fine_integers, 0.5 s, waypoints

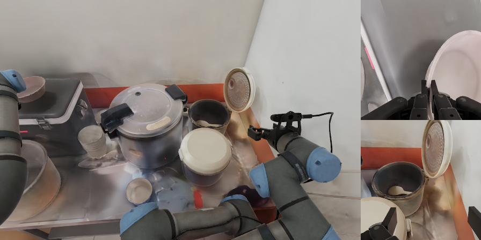R 376 -358 451, 86 0 -52, 2 -100 3, 88. L 588 691 451, 50 5 -86, 84 -28 47, 5. Camera -81 -9 999, 68 -5 -73, -5 -100 1
37613,-35754,45073,27181,499,15345,8760,58827,69127,45101,22250,16889,6405,533

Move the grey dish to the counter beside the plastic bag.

37612,-35755,45073,27181,499,15345,8760,44164,56268,43518,24666,12329,5434,1
